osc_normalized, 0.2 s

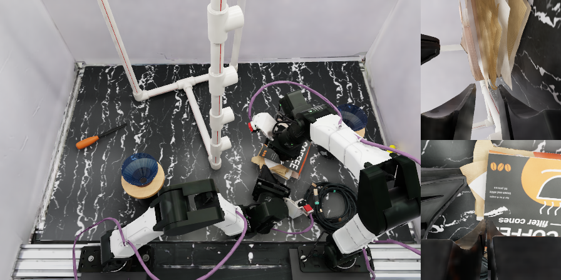R 282 -172 99, 13 34 -93, 93 -37 -1, 0. L 253 -129 46, 90 -36 -23, -21 10 -97, 26. Camera -171 20 976, 50 2 -86, 1 -100 -2

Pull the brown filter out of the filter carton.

[0.000, 0.000, 0.000, 0.000, 0.000, 0.000, 1.00, 0.011, -0.005, -0.002, 0.000, 0.000, 0.000, 0.41]
